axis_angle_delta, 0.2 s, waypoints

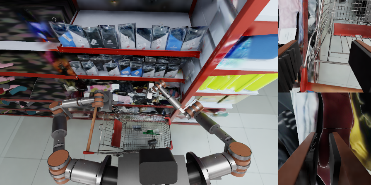R 634 -46 420, 39 16 -91, 91 -20 36, 10. L 439 265 570, 10 -9 -99, -99 0 -10, 49. Camera 25 55 1538, 48 -2 -88, -4 -100 0

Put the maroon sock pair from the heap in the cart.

right position: -1.0 0.2 2.3; rotation: 0.78 0.00 -0.62 0.6; gripper: 0.0
left position: 0.0 0.0 0.0; rotation: 0.33 0.80 -0.51 0.3; gripper: 5.0
